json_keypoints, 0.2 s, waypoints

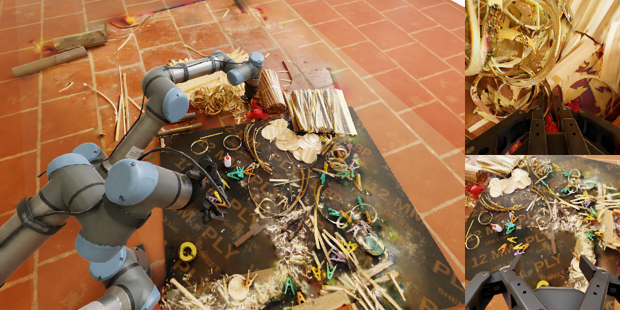R 379 -278 429, 48 2 -88, 2 -100 -1, 88. L 838 344 13, -5 9 -99, 93 36 -2, 18. Camera 311 -507 1051, 23 47 -85, 89 -45 0
{"right": {"points": [321.7, -279.5, 534.4, 378.4, -223.8, 429.6, 380.4, -331.4, 428.7]}, "left": {"points": [844.2, 333.8, 132.6, 855.9, 351.1, 12.9, 820.0, 337.4, 13.5]}}

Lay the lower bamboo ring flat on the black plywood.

{"left": {"points": [843.7, 335.3, 128.3, 846.7, 349.3, 8.7, 828.1, 342.0, 9.1]}}
